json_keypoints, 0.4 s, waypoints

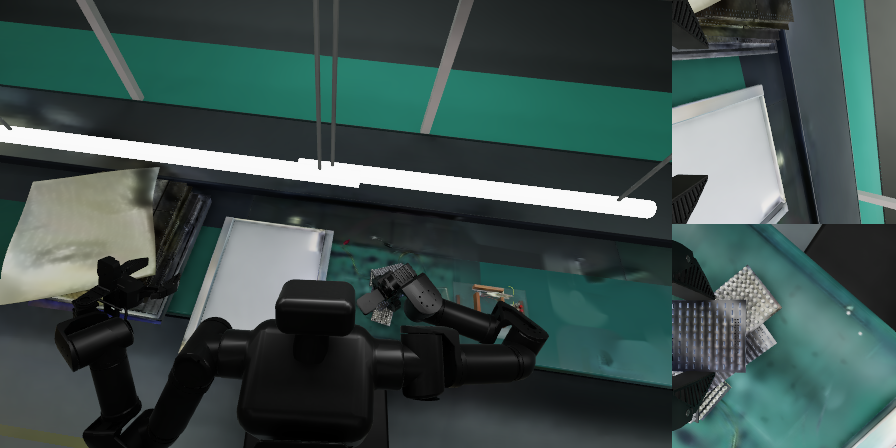R 281 -210 88, 13 -2 -99, 80 59 10, 67. L 270 454 272, 76 -30 -58, -37 -93 0, 108. Camera -147 -40 1260, 52 0 -86, 5 -100 2
{"right": {"points": [265.2, -208.1, 206.8, 246.0, -235.9, 83.6, 315.9, -184.1, 92.1]}, "left": {"points": [179.3, 490.0, 341.4, 246.4, 394.4, 271.8, 294.3, 512.9, 272.4]}}

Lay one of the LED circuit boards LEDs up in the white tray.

{"right": {"points": [265.0, -207.9, 209.1, 250.6, -232.4, 86.4, 311.3, -187.3, 93.8]}}
